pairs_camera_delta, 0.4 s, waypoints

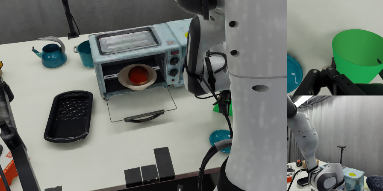R 308 41 945, 26 64 72, 42 -75 51, 68. Camera 722, -4 -72 -69

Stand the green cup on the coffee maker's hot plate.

position x=-6 y=-94 z=-89 rotation rx=-0.3 ry=+0.2 rz=-0.4 grip=-40
